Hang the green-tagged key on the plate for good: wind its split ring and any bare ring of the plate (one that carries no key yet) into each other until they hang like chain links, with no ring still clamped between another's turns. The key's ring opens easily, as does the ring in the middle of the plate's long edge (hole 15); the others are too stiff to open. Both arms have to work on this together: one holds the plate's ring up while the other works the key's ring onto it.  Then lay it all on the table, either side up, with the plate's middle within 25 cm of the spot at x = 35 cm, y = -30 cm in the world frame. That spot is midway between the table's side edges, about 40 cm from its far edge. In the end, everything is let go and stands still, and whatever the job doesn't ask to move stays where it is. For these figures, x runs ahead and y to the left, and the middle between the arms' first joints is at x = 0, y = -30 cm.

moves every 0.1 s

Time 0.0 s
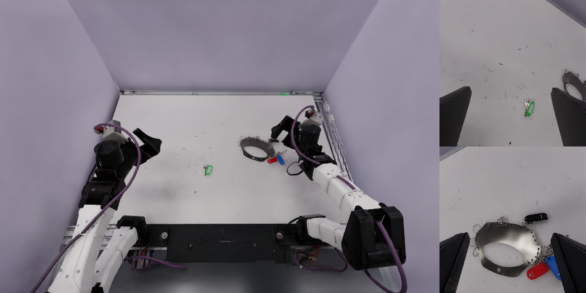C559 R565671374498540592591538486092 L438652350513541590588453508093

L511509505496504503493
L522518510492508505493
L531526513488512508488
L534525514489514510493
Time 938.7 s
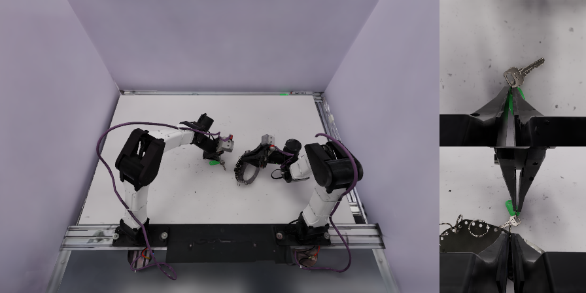C559 R523689348401503515515498599002 L506704357564575487477502403006

L494504500503499516500
L494504501503498516500
L494504502503498516500
L493505501503498516500
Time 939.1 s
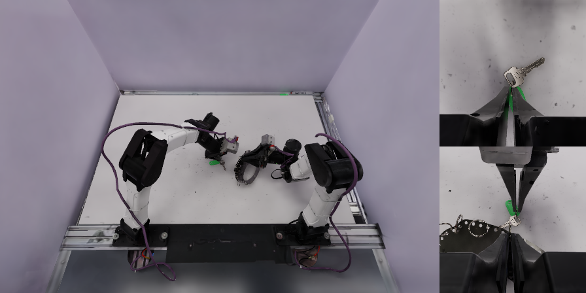C559 R523689348401503515515498599002 L506704357555582488476502403006

L493505501503498517500
L493504501503498517500
L493503502503497517500
L492503501502497517500
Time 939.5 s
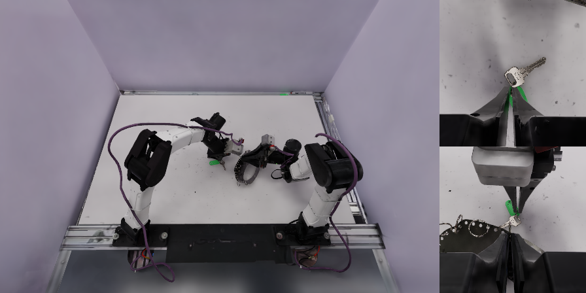C559 R523689348401503515515498599002 L507705357545588489474502403006

L491503501502496517500
L491503501503496517500
L491503500502497513500
L491502500502497510500
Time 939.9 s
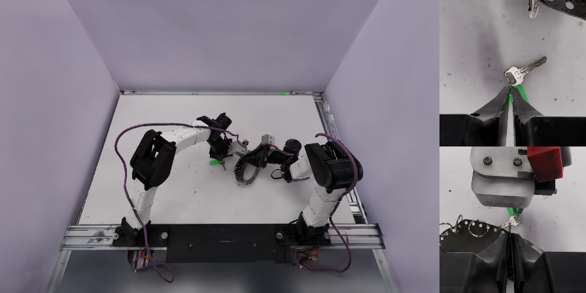C559 R523689348401503515515498599002 L507705357536593490474500403006

L491502501501497507500
L492501502502497506500
L494501503502497505500
L495500503502497504500
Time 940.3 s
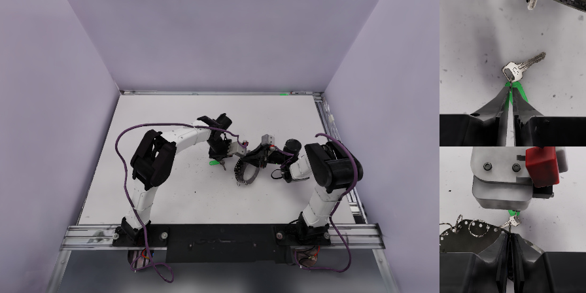C559 R523689348401503515515498599002 L506705357533594491475499403006

L497500503502497503500
L498500502
hold
hold
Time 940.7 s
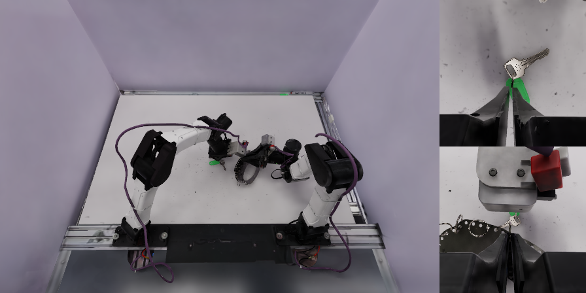C559 R523689348401503515515498599002 L505706358531595493477500403006

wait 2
L502500499
L503500499
L504501498
L504501499
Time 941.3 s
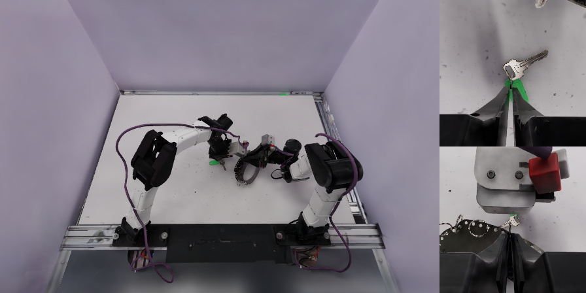C559 R523689348401503515515498599002 L505706357530595493477500403006

L504502499
L504502500
L503502501
L503502501
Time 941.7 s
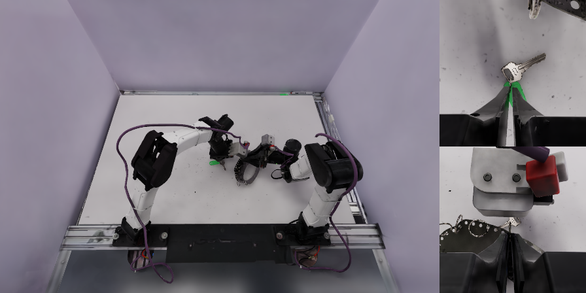C559 R523689348401503515515498599002 L506706357531595493477500403006

L502502501
L502502501
L502502501
L502502501
L501502501
L500502501
L500502500
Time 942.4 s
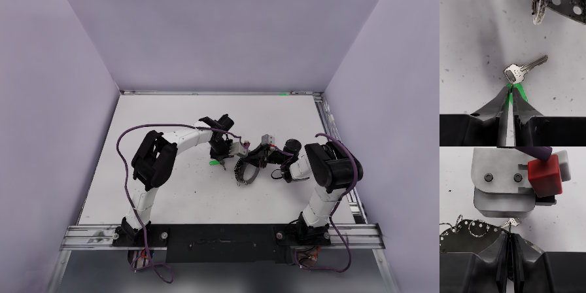C559 R523689348401503515515498599002 L507706357531595494477501403006

L499502499
L499502499
L499502499
L499502499
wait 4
L498501499
L497501499
L497502499
L496501500
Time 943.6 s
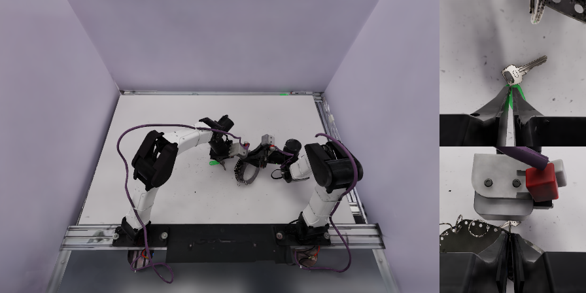C559 R523689348401503515515498599002 L506707357531595493477500403006

L498500500
L498499500
L500497501
L500497501
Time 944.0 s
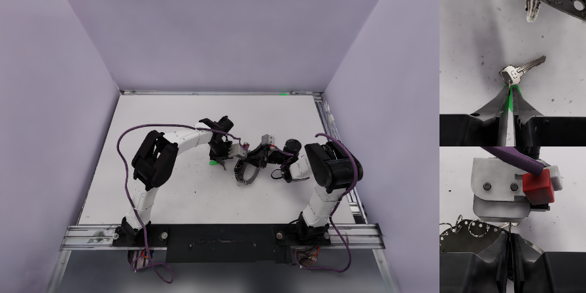C559 R523689348401503515515498599002 L506708356530595492477500403006

L500496502
L500496502
L500496502
L501496501
L501497501
L501496500
L501497500
L501497500
L501497501
L500497501500501497500
L500496501500501494500
L500496501499501492500
L499496501499500490500
L500494504499500489500
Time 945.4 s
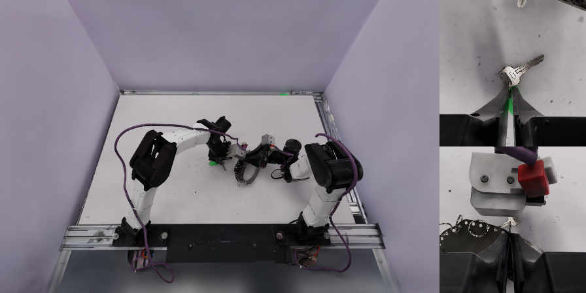C559 R523689348401503515515498599002 L505708356534594491476499403006

L501493503500500488500
L503493503500500491500
L503494502500500493500
L503494503501500495500
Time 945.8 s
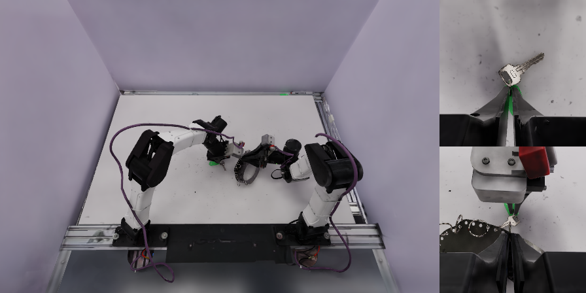C559 R523689348401503515515498599002 L505708356541591490476500403006

L502494503501500496500
L500495502
L500495502
L500495502
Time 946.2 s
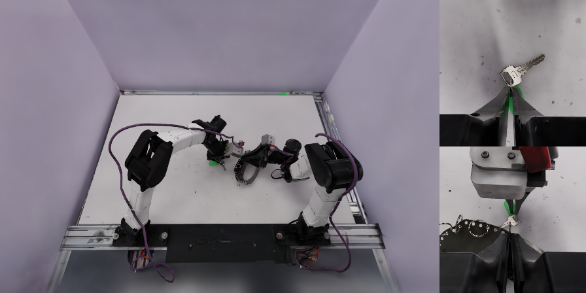C559 R523689348401503515515498599002 L506707356543590490476501403006

L500497501
hold
hold
hold
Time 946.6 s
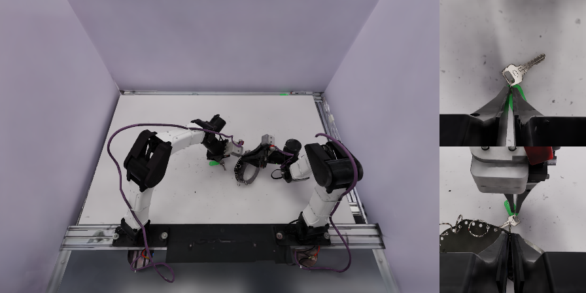C559 R523689348401503515515498599002 L506706357544589491477501403006

hold
hold
L499500500
hold
L498500500
L498500500
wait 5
L499498500
L499499500499500501493
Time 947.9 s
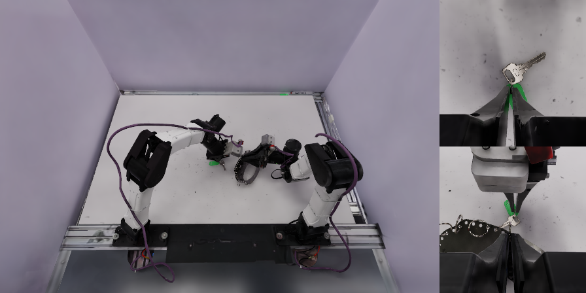C559 R523689348401503515515498599002 L505706357544589491477502403005

L499499500499500501493
hold
hold
hold
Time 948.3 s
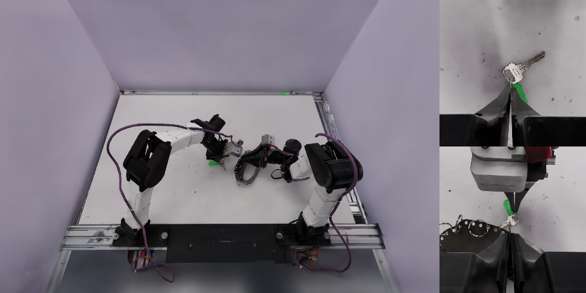C559 R523689348401503515515498599002 L505706356543590490476501403003

hold
L501499502
L502500503
L502501502
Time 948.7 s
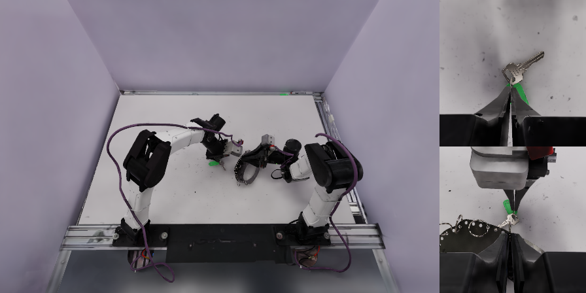C559 R523689348401503515515498599002 L505705356543590490476500403003

L501502501
L500503501
L500503501
L500503501
L500503501
L500503500
L500502501
L500502501
L500503501
L500498501500500498497
L500493501500500496497
L498485501499500493497
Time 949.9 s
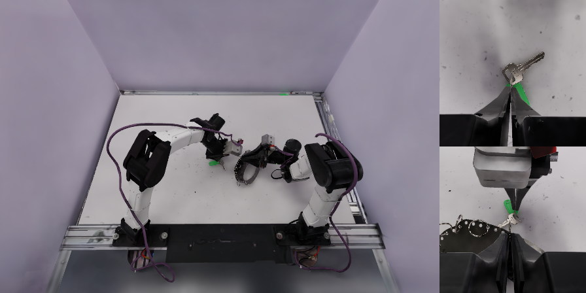C559 R523689348401503515515498599002 L505705357544589490477501403003

L496478500499500490497
L495472498499501487497
L494466497499501486497
L495463494499502485497
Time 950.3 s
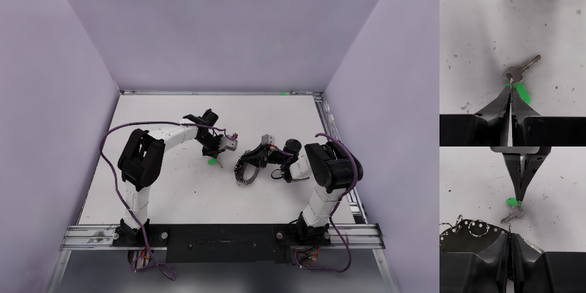C559 R523689348401503515515498599002 L502700360552585490479502402003

L495463492498502485497
L494466489497503486497
L493468487496503487497
L496476486496503490497
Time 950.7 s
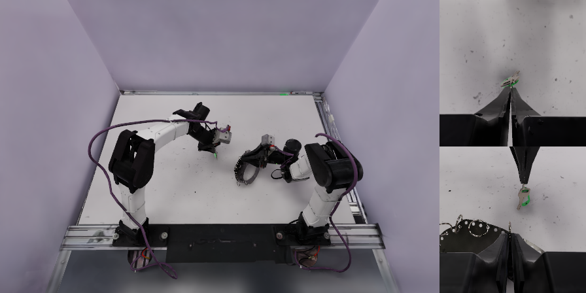C559 R523689348401503515515498599002 L500692361561579491480504402003

L498483485497503493497
L500488485497503495497
L501491485498502497497
L500491486498502497497
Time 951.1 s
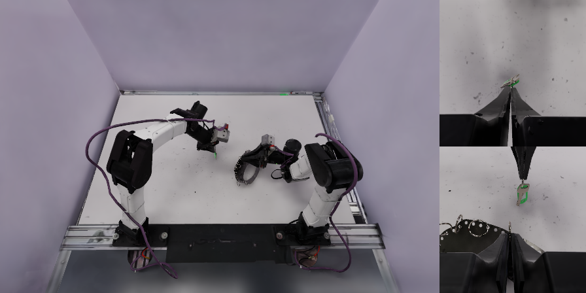C559 R523689348401503515515498599002 L500690361563577489479504402003

L499491487498501498497
L501491490498501498497
L501494493
L501499496
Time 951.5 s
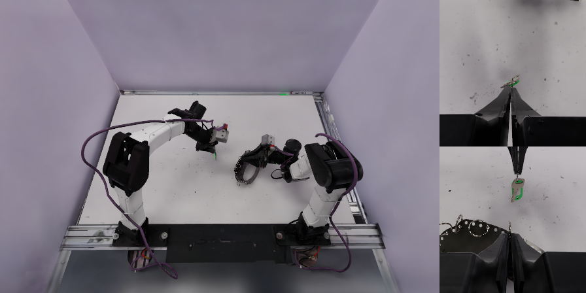C559 R523689348401503515515498599002 L500687358565575488478503403003

L500502497
L500503498
L500502499
L500502500
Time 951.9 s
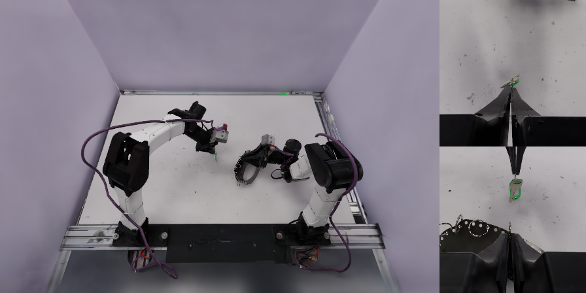C559 R523689348401503515515498599002 L500688358565575487478502403003

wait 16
L509488499500496498497
L517475497500493496497
L524463496501489495497
L530451496503487493497
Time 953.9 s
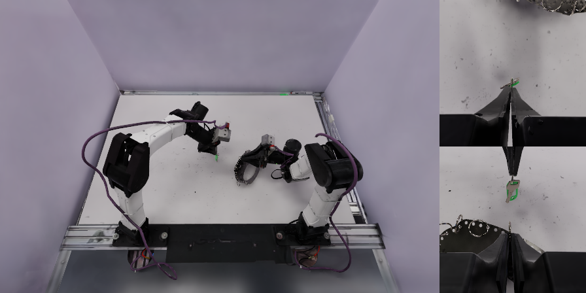C559 R523689348401503515515498599002 L503685356566574487483498401003

L531442497505486492497
L530440500505484492497
L529442503505483492497
L529443504505482492497
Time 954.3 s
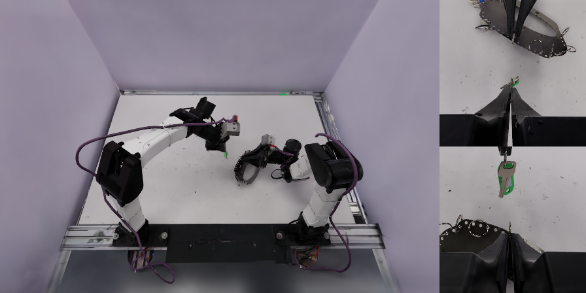C559 R523689348401503515515498599002 L512672353571570495494500400003

L532456503505483493497
L535467504505483493497
L536477505506484493497
L533481507506485494497
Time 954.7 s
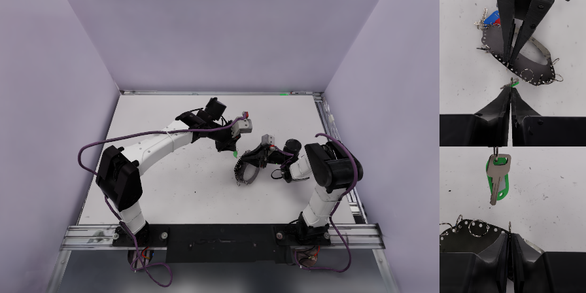C559 R523689348401503515515498599002 L522666351573568503505500400003

L528483509506486494497
L519486511506488495497
L516488512506489495497
L515489511506491495497
